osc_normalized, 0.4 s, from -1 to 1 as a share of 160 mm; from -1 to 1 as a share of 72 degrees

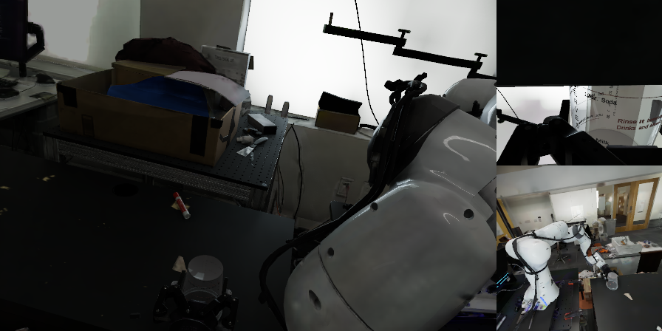R 470 98 74, 6 -100 7, 100 6 -2, 80. Camera 397 576 566, 6 -90 -44, -98 -14 16

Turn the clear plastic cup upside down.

[0.001, 0.003, 0.001, -0.002, -0.001, 0.000, -0.82]
